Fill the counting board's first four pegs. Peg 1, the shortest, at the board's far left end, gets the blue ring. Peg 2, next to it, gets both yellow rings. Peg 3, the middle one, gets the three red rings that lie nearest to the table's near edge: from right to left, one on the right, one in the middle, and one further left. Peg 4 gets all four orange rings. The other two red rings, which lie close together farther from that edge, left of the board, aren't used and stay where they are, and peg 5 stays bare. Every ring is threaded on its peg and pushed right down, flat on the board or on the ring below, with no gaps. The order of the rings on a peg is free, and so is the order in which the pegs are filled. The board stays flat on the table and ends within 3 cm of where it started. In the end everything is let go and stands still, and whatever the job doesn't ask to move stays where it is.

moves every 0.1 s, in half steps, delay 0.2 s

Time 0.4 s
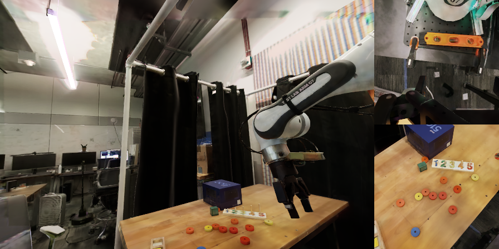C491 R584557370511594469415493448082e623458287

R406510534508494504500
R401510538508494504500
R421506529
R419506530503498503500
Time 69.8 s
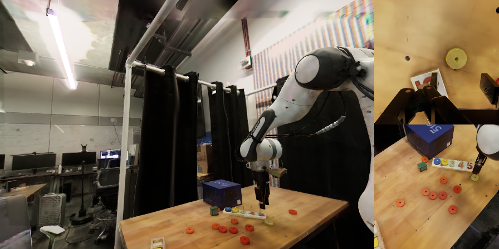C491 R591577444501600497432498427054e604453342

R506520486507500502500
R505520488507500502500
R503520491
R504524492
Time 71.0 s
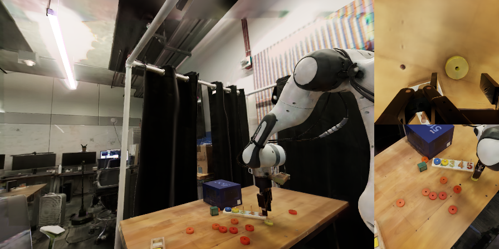C491 R592583442501600498432499427054e604454343

R500496494
R498492494
R499492496
R499492498
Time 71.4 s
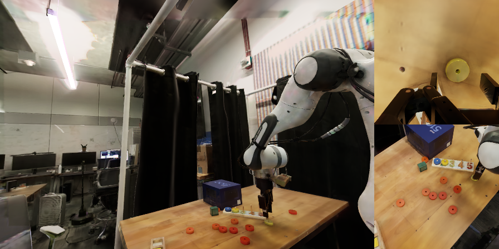C491 R592584441500600500432500427054e604454343

R499496498
hold
hold
hold
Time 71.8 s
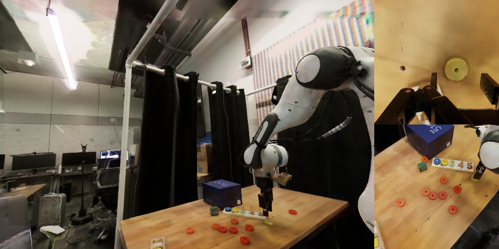C491 R592583441500600501432500427054e604453342

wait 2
R498512501
R496522501
R496534501
R497540505
R498542507
R499536509
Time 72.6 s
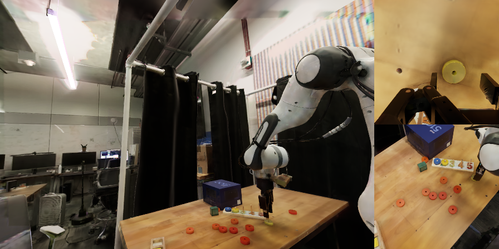C491 R592585440500600500432500427054e604453342

R499532509
R497528511
R497528511
R499524509
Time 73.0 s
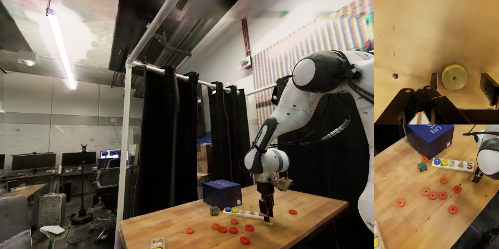C491 R592589440500600499432500427054e604454345

R499522509
R499520509
R499518509
R499514509
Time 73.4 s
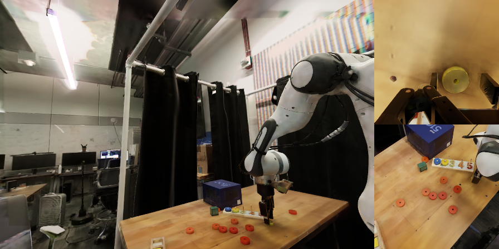C491 R592591440500600499432500427054e603455346

R499512509
R499510509
R499510509
R499510509
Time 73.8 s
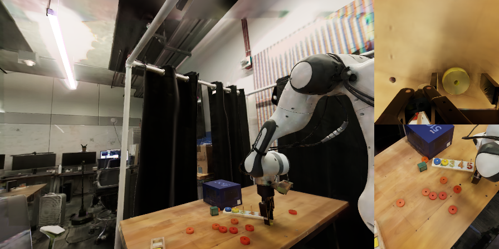C491 R592592440500600499432500427054e603455347

R499510509
R498508507
R499504504
R499500504
